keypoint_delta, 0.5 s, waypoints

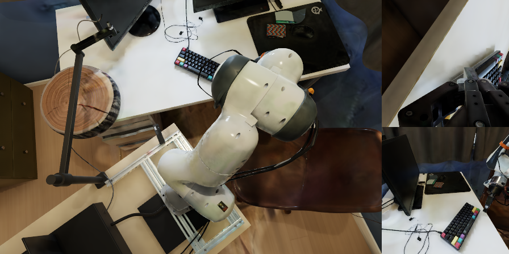R 108 1000 444, -68 60 41, -55 -80 25, 0. Camera 1046, -3 97 24, 100 3 0

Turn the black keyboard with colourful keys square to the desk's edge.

R501531503499500499499500499
